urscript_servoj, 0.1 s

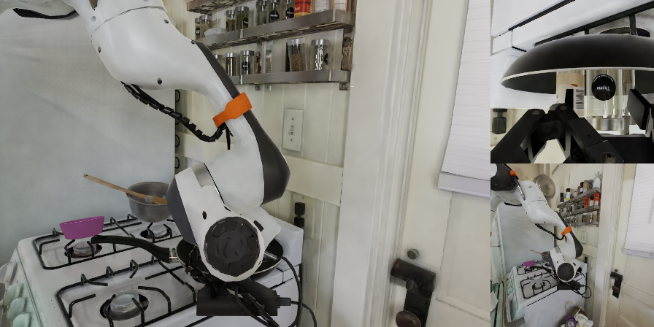R joints -14 19 -20 -137 85 113 -154, 504 -104 118, 55 68 -48, -78 63 -1, 56. Camera 77 -629 456, 64 75 -19, 76 -65 4
servoj([-0.2458, 0.3391, -0.3527, -2.3848, 1.4876, 1.9693, -2.6799])
rq_move(92)

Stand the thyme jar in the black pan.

servoj([-0.2501, 0.0947, -0.4097, -2.4544, 1.3084, 1.9639, -2.4873])
rq_move(90)
